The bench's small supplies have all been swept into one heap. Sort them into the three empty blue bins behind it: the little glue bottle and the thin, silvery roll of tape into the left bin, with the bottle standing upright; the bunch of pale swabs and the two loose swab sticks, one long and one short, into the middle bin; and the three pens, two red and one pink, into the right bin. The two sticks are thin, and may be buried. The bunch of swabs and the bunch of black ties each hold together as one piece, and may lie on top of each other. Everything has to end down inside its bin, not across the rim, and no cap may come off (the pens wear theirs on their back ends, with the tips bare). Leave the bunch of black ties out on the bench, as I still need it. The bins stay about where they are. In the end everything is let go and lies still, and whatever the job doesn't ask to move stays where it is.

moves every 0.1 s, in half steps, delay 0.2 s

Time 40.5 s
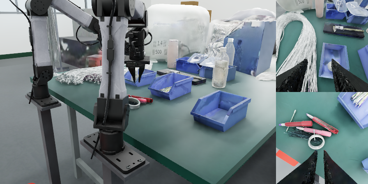C519 R498561462500599513600500495017 L487548549556560558573498431057

R477512510491482502500 L500504500
R475512511493484501500 L500504500
R480510507493486501500
R484510503493490501500
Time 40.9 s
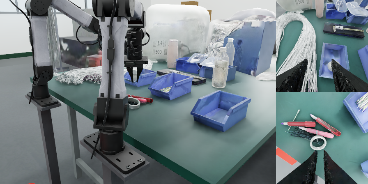C519 R496562463500599512600500500017 L487548549556560558573498431057

R490508504493492501500
R490508504493494501500
R490508504493494501500
R490510501493494501500
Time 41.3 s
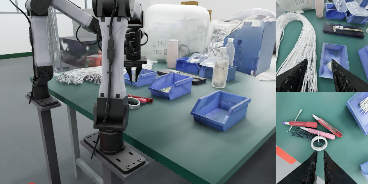C519 R495562464500599512600500502017 L487548549556560557573498431057

R492508499493494501500
R495506497
hold
hold
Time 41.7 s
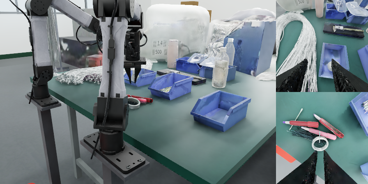C519 R494563464499600509600500504017 L487548549556560557573498431057

hold
hold
hold
R499518501
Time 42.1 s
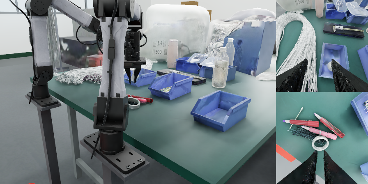C519 R494563464499600508600501505017 L487548549556560557573498431057

R496536501
R494554500
R496566498
R497564503
R499552508507502499500
R501536510507502499500
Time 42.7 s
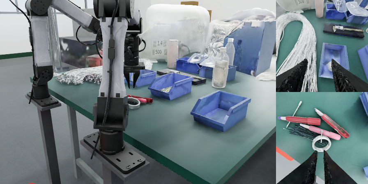C519 R493569462499600505600501506017 L487548549556560557573498431057

R501532510507502499500
R502530509506502500500
R501536504
R500538503
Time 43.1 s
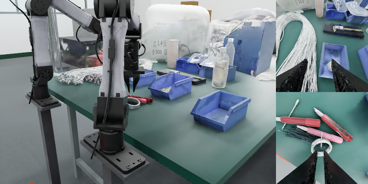C519 R493573463499600507600501506017 L487549549556560557573498431057

R499536501
R499536501
R499530501
R499524501
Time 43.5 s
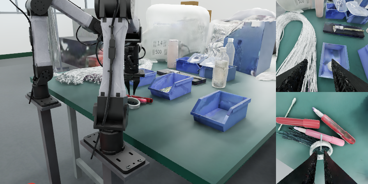C519 R493576463499600506600501506017 L487549549556560557573498431057

R500518500
R500516500
R499518499
R499516499
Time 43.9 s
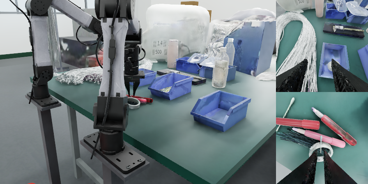C519 R493577464499600507600501506017 L487549549556560557573498431057

R499514499
R499508501
R500504503
hold
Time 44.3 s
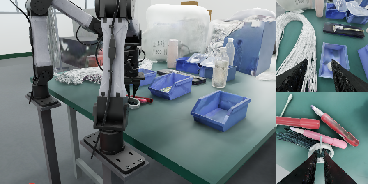C519 R493579463499600507600500506017 L487549549556560557573498431057

hold
hold
hold
R500500497499502501495
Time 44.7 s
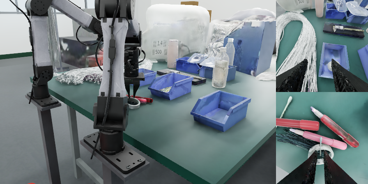C519 R493579464499600508600500506017 L487549549556560557573498431057

R500500497500502500495
R500500497500500500494
R500500497499500499495
R500498500500500500495
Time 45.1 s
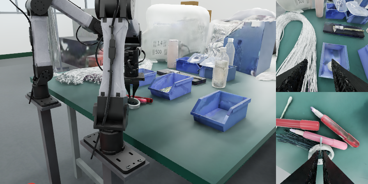C519 R493579463499600508600501505010 L487549549556560557573498431057

R501498501500500500495
R501498501
hold
hold
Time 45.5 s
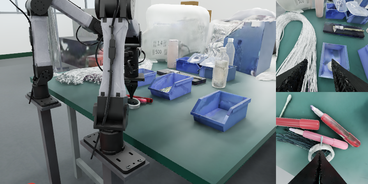C519 R493579463499600508600501505002 L487549549556560557573498431057

R500496503
R500484503501500499506
R501472504
R501448504
R501426504
R500408500
R500400494
R499420487
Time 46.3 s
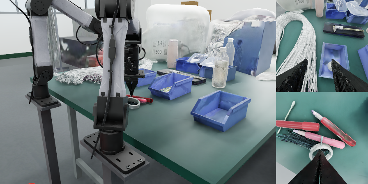C519 R493575465499600508600501505002 L487549549556560557573498431057

R500440484
R498460480
R500466484
R502466490
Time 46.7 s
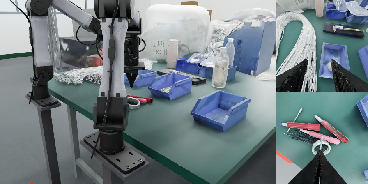C519 R493568465499600507600501505002 L487549549556560557573498431057

R502466493
R502468496
R503478500
R503490500
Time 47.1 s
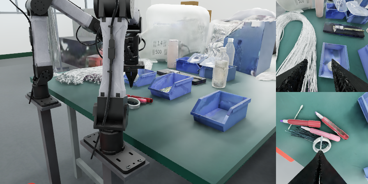C519 R493566464498600507600501505002 L487549549556560557573498431057

hold
R501504499
R501504501
R501504501
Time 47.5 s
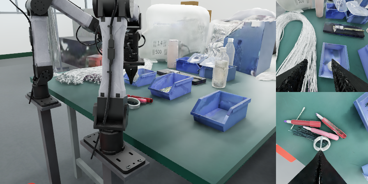C519 R493564464499600509600501505002 L487549549556560557573498431057

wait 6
R514500509500508497500
R527496516502514496500
R551490530505528490500
R571490538507538486500
R561502526501534489500
R566506527502536487500
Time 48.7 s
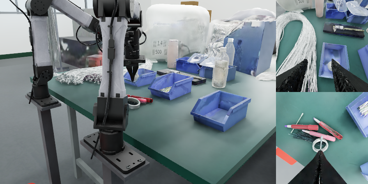C519 R495561467501599512600499499002 L487549549556560557573498431057

R572504533504540486500
R587500544508546485500
R595500547511552485500
R594502545512552484500
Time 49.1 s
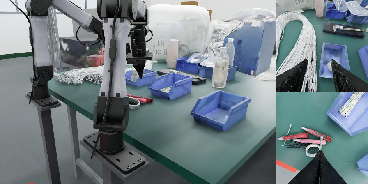C519 R505559472509599514598494481002 L487549549556560557573498431057

R593506548515552484500
R595508553518552484500
R598510557522552483500
R598526557522550483500
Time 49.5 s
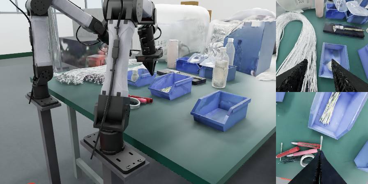C519 R518558478520597516589489455002 L487549549556560557573498431057

R597540558525548483500
R575538549519538486500
R556556539516526488500
R541564531513516491500
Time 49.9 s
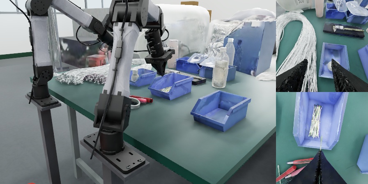C519 R529561483528594518577489438002 L487549549556560557573498431057

R532576525510512491500
R528588513505510493500
R524584509502508496500
R522570507503506495500
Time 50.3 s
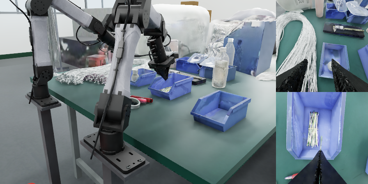C519 R532567487532592522573491432002 L487549549556560557573498431057

R521558508503506495500
R520552504502506496500
R520552504500504494500
R517552498499504496500
